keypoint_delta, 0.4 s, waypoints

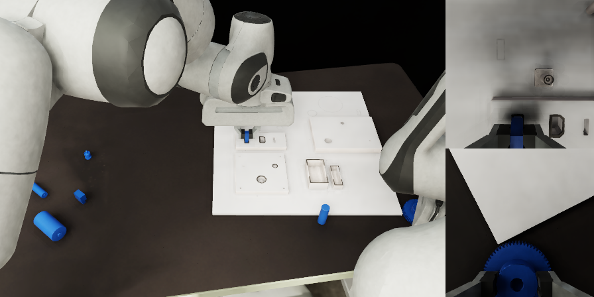R 396 692 479, 0 100 0, 46 0 89, 33. L 54 683 676, 0 100 -7, 100 0 -1, 9. Camera 716, 0 73 68, 100 0 0

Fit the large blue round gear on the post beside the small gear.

R499500501505500509495500490 L500503495491501509509501509
